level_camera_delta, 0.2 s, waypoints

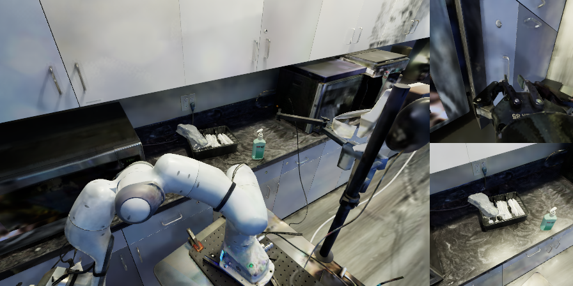R -593 957 423, -39 61 69, 31 79 -53, 36. Camera 1071, 0 57 82, 100 -1 0

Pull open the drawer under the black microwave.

R494509513500500500501
